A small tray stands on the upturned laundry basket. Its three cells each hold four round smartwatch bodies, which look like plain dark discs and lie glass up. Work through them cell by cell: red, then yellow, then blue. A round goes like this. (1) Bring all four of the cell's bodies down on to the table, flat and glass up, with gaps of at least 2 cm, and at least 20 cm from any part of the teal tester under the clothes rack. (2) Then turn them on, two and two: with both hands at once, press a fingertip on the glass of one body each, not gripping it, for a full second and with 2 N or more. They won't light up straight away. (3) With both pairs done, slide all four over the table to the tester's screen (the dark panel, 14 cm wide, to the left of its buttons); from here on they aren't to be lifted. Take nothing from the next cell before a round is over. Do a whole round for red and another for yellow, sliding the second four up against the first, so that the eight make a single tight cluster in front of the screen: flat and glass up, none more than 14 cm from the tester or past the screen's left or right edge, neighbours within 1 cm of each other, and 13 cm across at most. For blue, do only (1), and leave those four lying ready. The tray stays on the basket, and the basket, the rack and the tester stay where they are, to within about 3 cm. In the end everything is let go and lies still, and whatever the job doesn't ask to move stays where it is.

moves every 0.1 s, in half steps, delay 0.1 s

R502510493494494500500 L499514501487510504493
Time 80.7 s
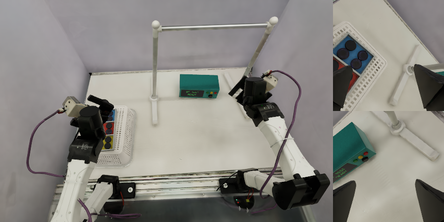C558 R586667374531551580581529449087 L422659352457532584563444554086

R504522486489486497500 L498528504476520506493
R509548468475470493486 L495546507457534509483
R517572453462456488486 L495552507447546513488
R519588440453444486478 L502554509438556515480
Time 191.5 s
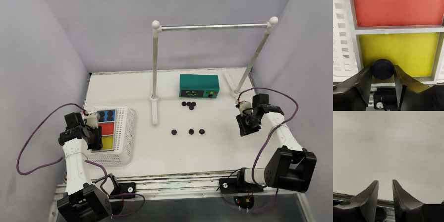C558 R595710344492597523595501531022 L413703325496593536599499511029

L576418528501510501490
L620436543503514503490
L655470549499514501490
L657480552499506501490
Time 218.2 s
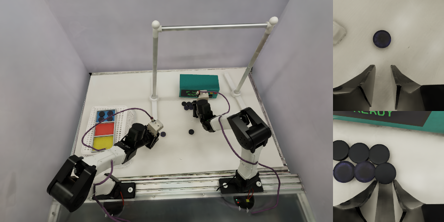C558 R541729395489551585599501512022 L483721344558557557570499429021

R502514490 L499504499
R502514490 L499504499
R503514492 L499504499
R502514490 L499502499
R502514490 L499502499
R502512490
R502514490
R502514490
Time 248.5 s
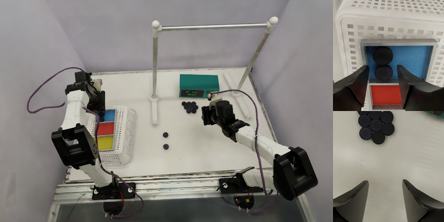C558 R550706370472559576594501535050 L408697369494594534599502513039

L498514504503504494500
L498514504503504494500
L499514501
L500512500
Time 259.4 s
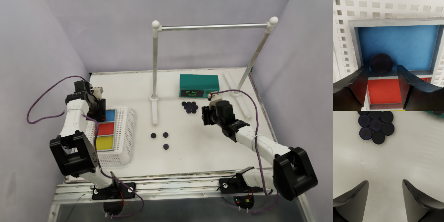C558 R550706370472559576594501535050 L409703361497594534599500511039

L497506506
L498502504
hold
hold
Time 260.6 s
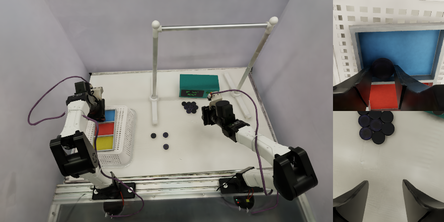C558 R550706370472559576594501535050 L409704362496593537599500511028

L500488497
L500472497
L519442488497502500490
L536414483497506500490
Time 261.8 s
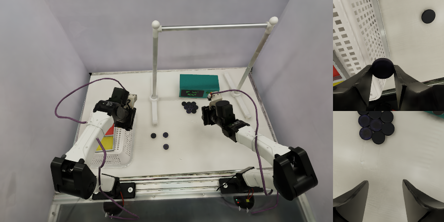C558 R550706370472559576594501535050 L452697344507594532598499482028

L616592465511506501490
L607594481514504498490
L594590499516502497490
L582588510516500497490
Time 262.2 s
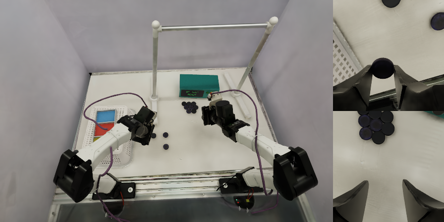C558 R550706370472559576594501535050 L470714333509596528596500471028

L560576519516496497490
L543564523517494495490
L528542528516492494490
L521528527514492495490
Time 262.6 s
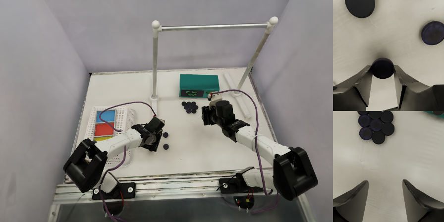C558 R550706370472559576594501535050 L476728331509595528595500469028

L519510526513494496490
L516500523511496498490
L510496518510496499490
L508496512508496500490
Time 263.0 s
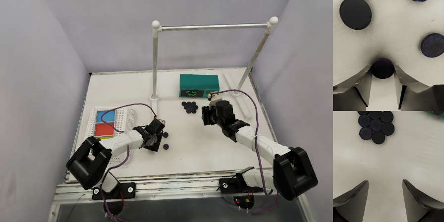C558 R550706370472559576594501535050 L478731333511594531595499470028

L507496510507496502490
L505496509506496503490
L505494509506496503490
L505494509
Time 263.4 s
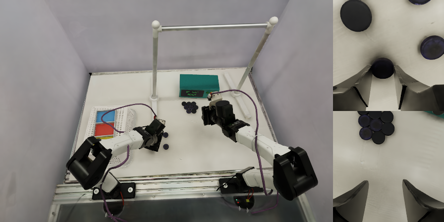C558 R550706370472559576594501535050 L478731333510594533596499471029

L505494509
L505494509
L507494507
L505494506
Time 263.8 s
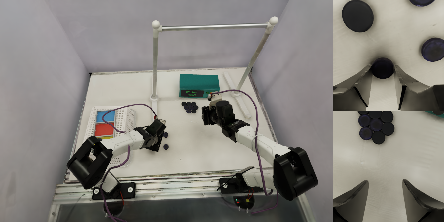C558 R550706370472559576594501535050 L478731334509594534596501472029

L504494504
hold
hold
hold
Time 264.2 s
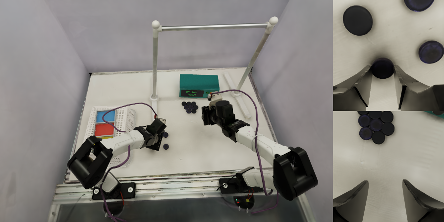C558 R550706370472559576594501535050 L479731335509593535596501472029

hold
L500500497499502499514
L500498497499502499514
L500486497499502499512
L500476497
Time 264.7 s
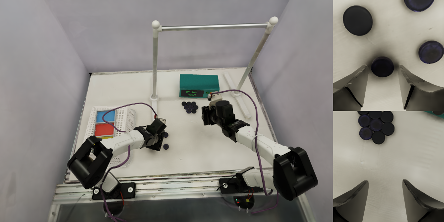C558 R550706370472559576594501535050 L479730335509593535596501472041

L499446493
L498420491
L494402481
L490398471
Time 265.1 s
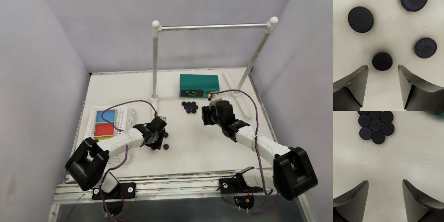C558 R550706370472559576594501535050 L479724335510593536596500472041

L484420461
L480438454491500505500
L479460459493498507500
L482472468494498505500
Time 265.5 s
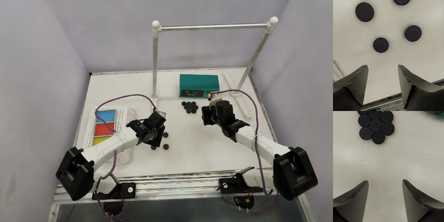C558 R550706370472559576594501535050 L479711333512592537596499471041

L486482478496498504500
L488488487
L492490491
L495492494
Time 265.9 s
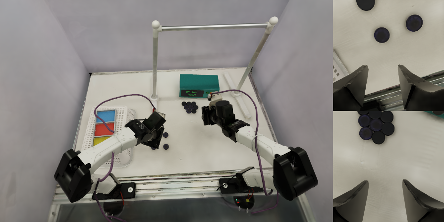C558 R550706370472559576594501535050 L478709330510594534596500471041

L494492497
L494490497
L496492498
L496492498
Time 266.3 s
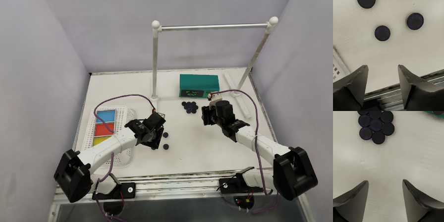C558 R550706370472559576594501535050 L478708330510594534596501471041

L499496499
hold
hold
hold
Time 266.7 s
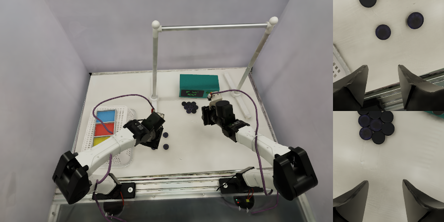C558 R550706370472559576594501535050 L477708330510593534596500472041

hold
hold
hold
hold
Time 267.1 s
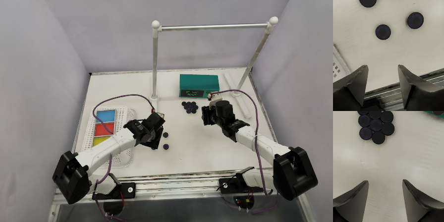C558 R550706370472559576594501535050 L477708329510593535596501472041

hold
hold
hold
hold
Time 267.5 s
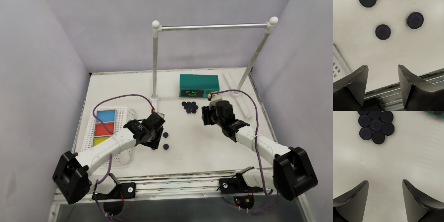C558 R550706370472559576594501535050 L477708329510593534596501472041

hold
hold
hold
hold
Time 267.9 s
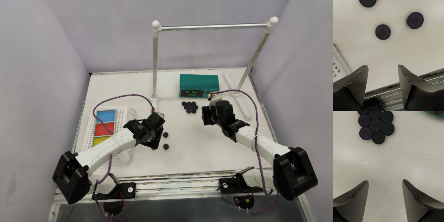C558 R550706370472559576594501535050 L477708329510593535596501472041

done
